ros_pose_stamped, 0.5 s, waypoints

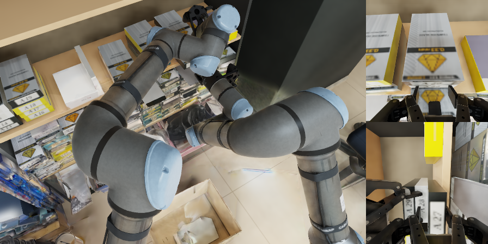R 752 -40 827, 84 55 1, 1 0 -100, 51. L 773 -26 860, 52 31 -80, 51 -86 0, 60. Camera 2 -1 1538, 54 0 -84, 0 -100 0
right_pose: {position: {x: 0.7521, y: -0.0396, z: 0.8275}, orientation: {x: -0.619, y: 0.335, z: -0.338, w: 0.625}}
right_gripper: {position: 0.0506}
left_pose: {position: {x: 0.7729, y: -0.0259, z: 0.8598}, orientation: {x: -0.914, y: -0.251, z: -0.306, w: 0.085}}
left_gripper: {position: 0.0602}

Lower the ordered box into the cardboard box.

right_pose: {position: {x: 0.7578, y: -0.0345, z: 0.8240}, orientation: {x: -0.620, y: 0.335, z: -0.337, w: 0.624}}
left_pose: {position: {x: 0.7731, y: -0.0251, z: 0.8598}, orientation: {x: -0.914, y: -0.252, z: -0.306, w: 0.085}}
left_gripper: {position: 0.0606}
